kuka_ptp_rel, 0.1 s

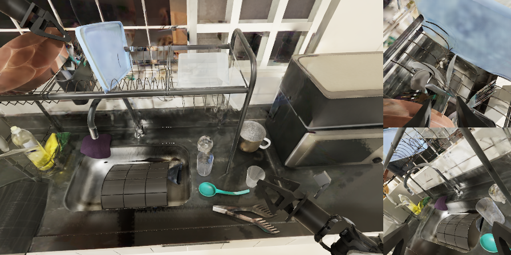R joints -23 -82 73 136 -91 32 -2, 385 -149 309, 77 64 -6, 46 -61 -64, 89. L joints -47 142 13 -56 101 18 79, 725 422 544, 16 -66 -73, -80 -53 30, 27. Torso joints -119. Base. Head 0 49. Camera 158 59 786, 66 -1 -75, -1 -100 0

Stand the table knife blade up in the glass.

R: GRIP(89.6)
L: GRIP(22.3)
